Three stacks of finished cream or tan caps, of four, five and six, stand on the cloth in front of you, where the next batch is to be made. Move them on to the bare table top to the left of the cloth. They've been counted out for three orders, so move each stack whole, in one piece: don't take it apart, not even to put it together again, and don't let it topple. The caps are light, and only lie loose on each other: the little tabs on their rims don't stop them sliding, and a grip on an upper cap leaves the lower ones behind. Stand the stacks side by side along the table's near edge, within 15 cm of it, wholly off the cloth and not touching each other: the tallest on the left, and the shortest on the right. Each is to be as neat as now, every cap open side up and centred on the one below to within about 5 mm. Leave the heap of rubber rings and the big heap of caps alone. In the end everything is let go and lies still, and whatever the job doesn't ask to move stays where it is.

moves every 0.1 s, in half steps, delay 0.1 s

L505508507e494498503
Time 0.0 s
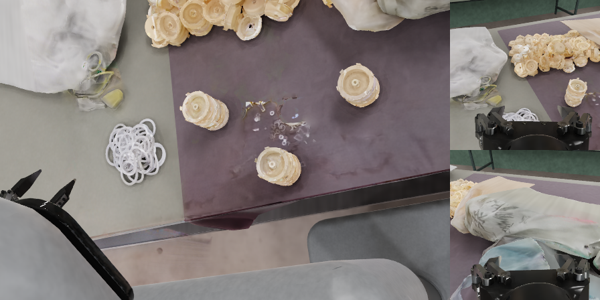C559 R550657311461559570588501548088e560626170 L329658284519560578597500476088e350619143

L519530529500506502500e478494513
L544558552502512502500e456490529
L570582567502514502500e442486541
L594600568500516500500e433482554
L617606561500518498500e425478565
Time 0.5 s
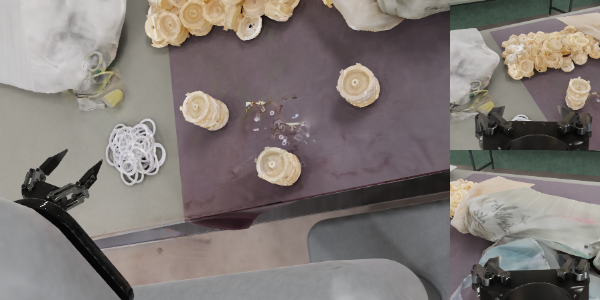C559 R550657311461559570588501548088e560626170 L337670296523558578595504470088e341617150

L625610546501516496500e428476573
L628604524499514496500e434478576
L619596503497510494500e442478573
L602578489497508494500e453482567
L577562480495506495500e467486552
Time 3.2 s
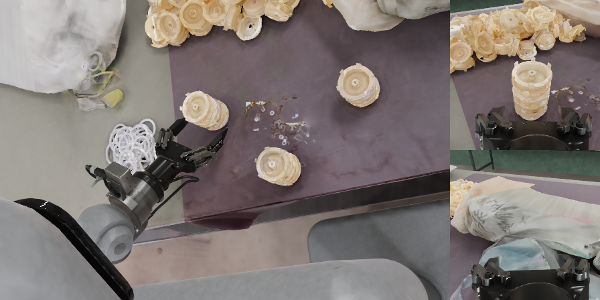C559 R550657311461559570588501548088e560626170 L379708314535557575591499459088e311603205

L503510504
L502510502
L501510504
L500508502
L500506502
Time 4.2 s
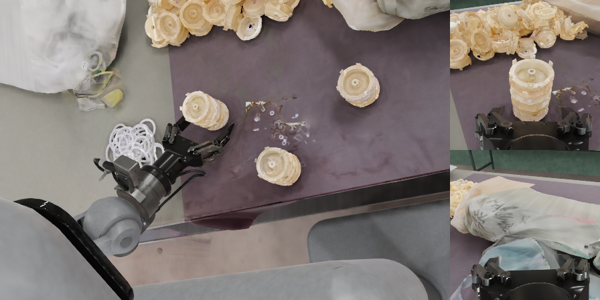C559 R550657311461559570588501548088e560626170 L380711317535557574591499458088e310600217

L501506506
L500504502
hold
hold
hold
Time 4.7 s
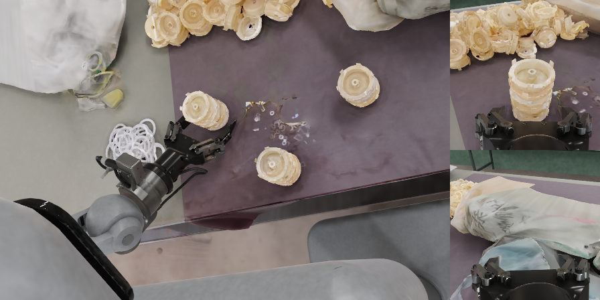C559 R550657311461559570588501548088e560626170 L381712318535557574591499458088e310600220

L498500500500498502465
L498500500500498502465
L504500499500500500476
L502500500500500500493
hold
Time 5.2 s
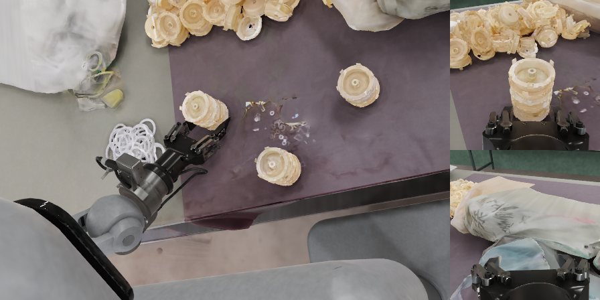C559 R550657311461559570588501548088e560626170 L380712318534557575591499459056e310600220

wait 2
L500490500
L500482500
L500460502
L500446502
L501448506
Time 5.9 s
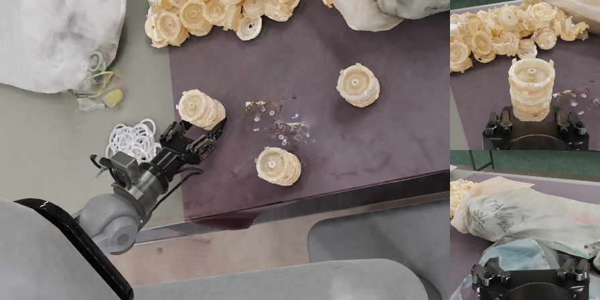C559 R550657311461559570588501548088e560626170 L380706317534559574591499459056e310601212

L503460506
L501478504
L501490504
L500496502
hold
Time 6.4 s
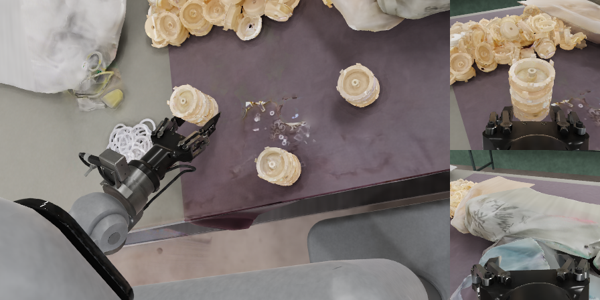C559 R550657311461559570588501548088e560626170 L380701317534558575591499459056e311605200

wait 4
L494494497
L487490494
L470474486502496500500
L454462480502494500500
L441448476502490498500
L431442471502488498500
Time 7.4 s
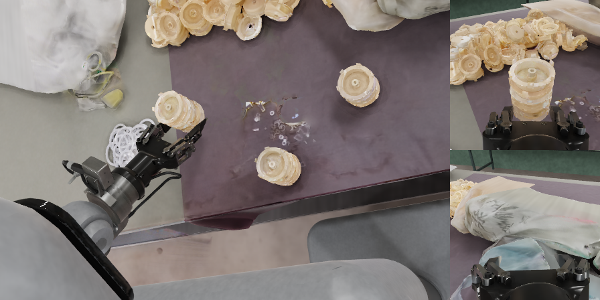C559 R550657311461559570588501548088e560626170 L374696313532558575592500461056e317612182

L427442469502486500500
L428442467502486500500
L449460475500490500500
L464482485500494502500
L475490487500496500500
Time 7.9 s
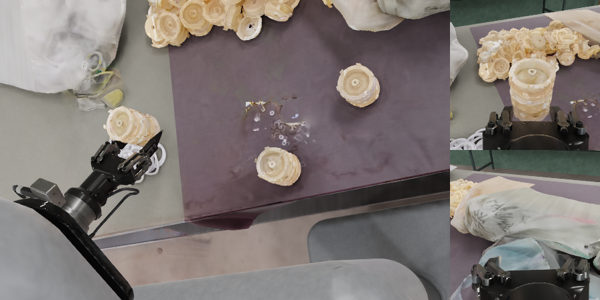C559 R550657311461559570588501548088e560626170 L358683306525557578595500469056e331617159

L474492485
L472494486500494500500
L470494486500494500500
L479496487
L477504489498496502500
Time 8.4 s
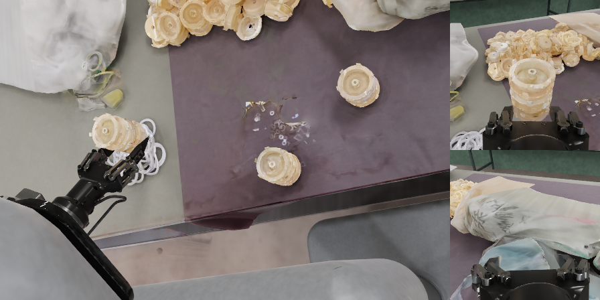C559 R550657311461559570588501548088e560626170 L353681303523556579596499472056e335617155

L473510487498494502500e505486491
L472512484e507486491
L472514484500494500500
L470514486
L472516484498494498500
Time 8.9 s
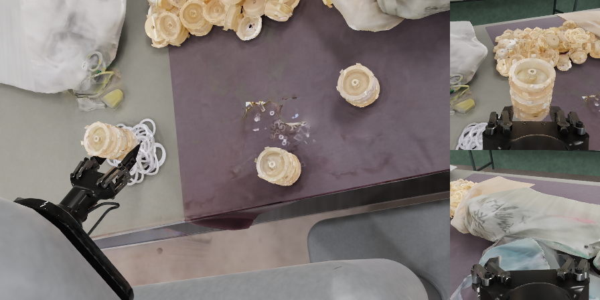C559 R550657311461559570588501548088e560626170 L347683300520556580597500476056e337615152

L477512487
L479512487
L475514487500496500500
L470516484500494502500
L474518485498494500500
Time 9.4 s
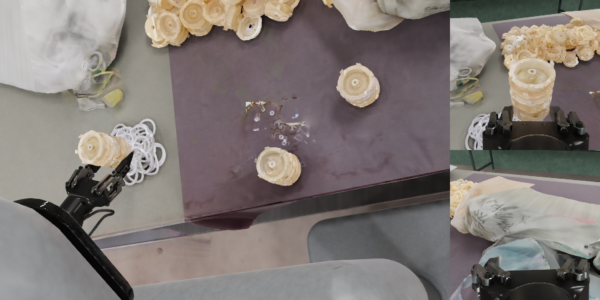C559 R550657311461559570588501548088e560626170 L341685297518556581598500479056e339615151

L474518485498494500500
L474516485
L480514485498496498500
L478514485
L478516485500496500500
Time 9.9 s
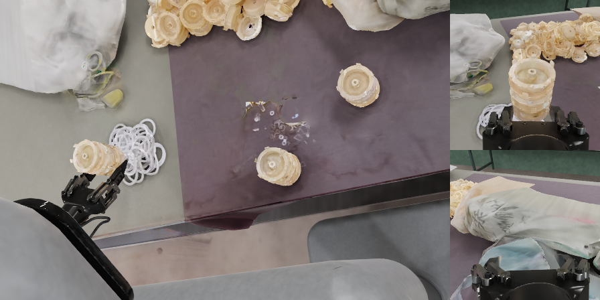C559 R550657311461559570588501548088e560626170 L335688294515557581598499482056e341615149

L472518484500494500500
L474518485498494500500
L474516485498494500500
L476516483
L480516485498496500500
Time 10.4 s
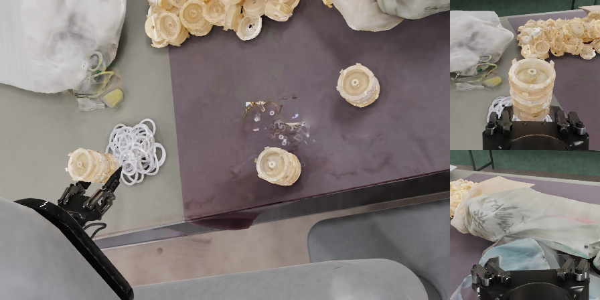C559 R550657311461559570588501548088e560626170 L330690291512556582599500486056e342615148

L478516485
L476516485500496500500
L472518482500494500500
L474518483498494498500
L476514485
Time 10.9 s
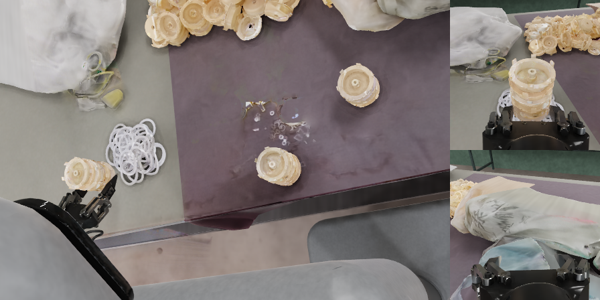C559 R550657311461559570588501548088e560626170 L324694288509557582599500489056e343615147

L473514487500496500500
L477512489
L479514487498496500500
L475514487498494500500
L474516485
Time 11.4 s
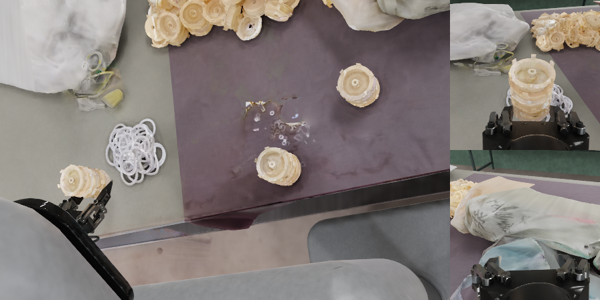C559 R550657311461559570588501548088e560626170 L319696285507557582600500492056e344615147

L474514485500496500500
L474516485500496500500
L474516485500496498500
L479514487
L477512487500496500500
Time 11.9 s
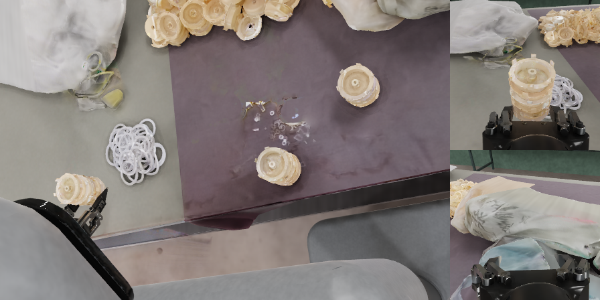C559 R550657311461559570588501548088e560626170 L313699282504557582600500495056e344616147

L477512487
L474516485498496500500
L474516485
L475514487500496500500
L473514487
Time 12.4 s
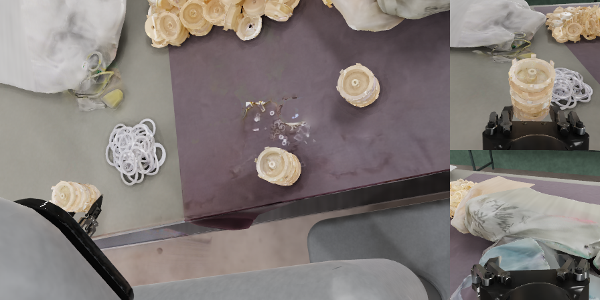C559 R550657311461559570588501548088e560626170 L307702279502557582600500497056e344617147

L479514487
L477514487498496500500
L477514489
L475514487
L475514487
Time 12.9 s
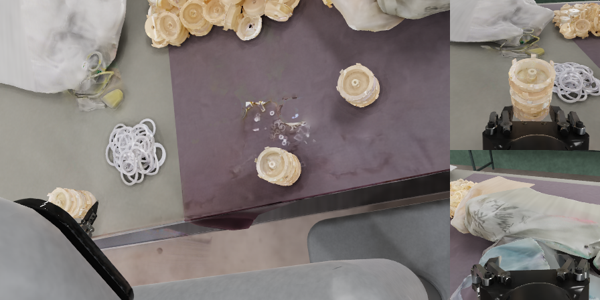C559 R550657311461559570588501548088e560626170 L301705276500557582600500500056e344617147

L475514487
L477514489500498498500
L479512489
L487508492
L489508495
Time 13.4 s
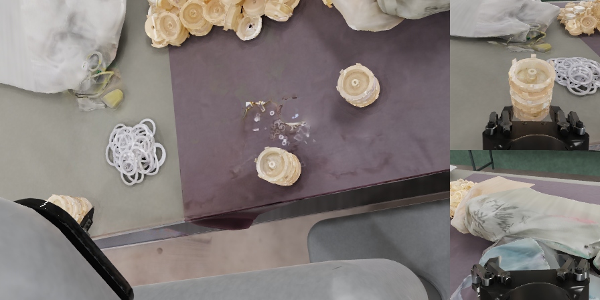C559 R550657311461559570588501548088e560626170 L296707273500557582600499500056e342618148

L489510495
L487512492
L489510495
L491510495
L491508495
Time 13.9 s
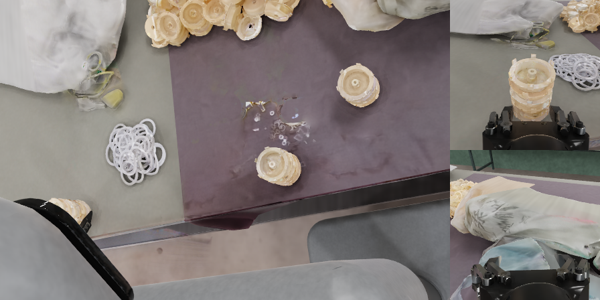C559 R550657311461559570588501548088e560626170 L294709272500557582600499500056e342619149

L491508495
L490508497
L492508497
L493508495
L493506495
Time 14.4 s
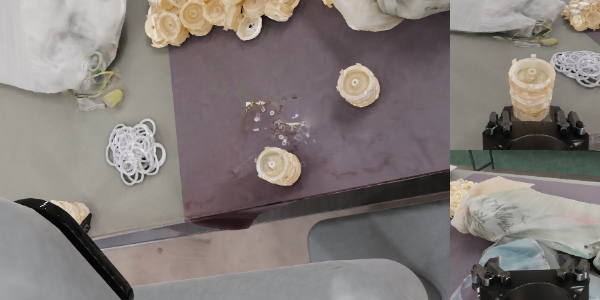C559 R550657311461559570588501548088e560626170 L291711271500557582600499500056e341620150

L494504497
L496506499
L498510500
L500512500
L500512500
